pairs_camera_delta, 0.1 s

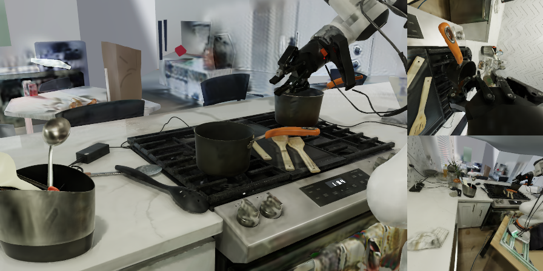R 191 -129 973, -75 62 -20, -42 -70 -59, 32. Camera 459, 0 -95 -32

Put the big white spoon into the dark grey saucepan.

position x=-68 y=+21 z=-52 rotation rx=+7.2 ry=-0.3 rz=-5.5 grip=+1
